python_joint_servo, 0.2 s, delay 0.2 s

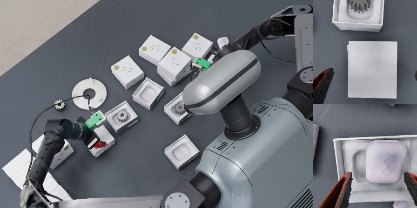R joints 14 127 -42 -42 -83 71, 332 -235 54, 22 6 -97, 27 -96 0, 57. L joints -26 130 -77 -4 61 45, 432 232 92, -3 -43 -90, -100 5 1, 91. Camera -81 399 1390, 32 -28 -90, -66 -75 0
right.servo_j([0.243, 2.215, -0.741, -0.725, -1.446, 1.232])
right.gripper.move(0.057)
left.servo_j([-0.457, 2.262, -1.350, -0.078, 1.064, 0.786])
left.gripper.move(0.091)

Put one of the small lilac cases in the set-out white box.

right.servo_j([0.295, 2.251, -0.820, -0.593, -1.454, 1.184])
